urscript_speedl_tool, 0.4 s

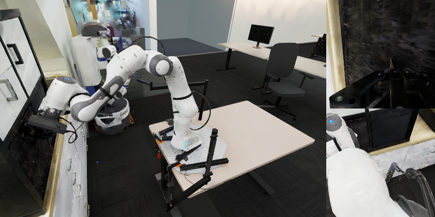R -587 536 572, -57 79 -23, -73 -61 -30, 1. Camera 791, 0 53 85, 100 0 0

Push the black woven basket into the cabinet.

speedl(in_tool([-0.001, -0.033, -0.040, 0.01, 0.00, 0.00]), a=5)
rq_move(137)
